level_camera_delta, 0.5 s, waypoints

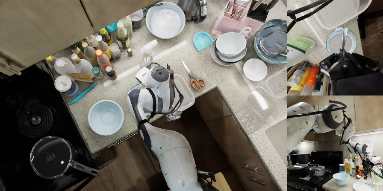R 18 1201 225, -12 99 -4, 5 -3 -100, 9. Camera 1303, 0 98 18, 100 0 0

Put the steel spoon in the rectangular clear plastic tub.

R593465490492573481491
